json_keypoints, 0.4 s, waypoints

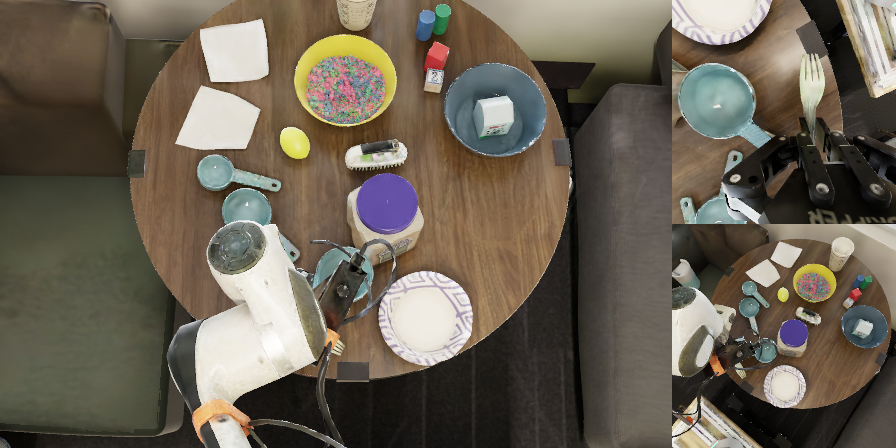R 343 186 80, -7 -15 -99, -90 43 0, 15. Camera 147 117 1219, 30 1 -95, 4 -100 0
{"arm": {"points": [351.3, 203.7, 198.4, 359.3, 178.2, 80.1, 327.2, 193.5, 79.9]}}

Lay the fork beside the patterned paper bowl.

{"arm": {"points": [328.3, 186.8, 170.5, 337.8, 162.4, 53.0, 317.8, 163.5, 52.8]}}
